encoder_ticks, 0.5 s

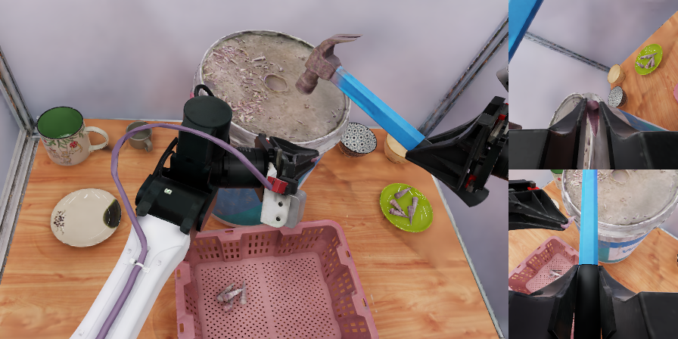R joints 20 86 131 -64 -23 -5, 303 -132 489, 69 65 -31, 67 -74 -6, 21. L joints -25 90 89 -7 64 65, 342 -5 405, 2 -100 -6, -53 4 -85, 14. Camera 6 193 867, 56 -19 -81, -10 -98 16
2275,3031,3541,1318,1791,1994,21,1766,3073,3066,1973,2771,2789,14

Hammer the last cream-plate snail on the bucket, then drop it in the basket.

2281,3033,3542,1294,1787,1993,0,1733,2906,2949,1946,2651,2658,0
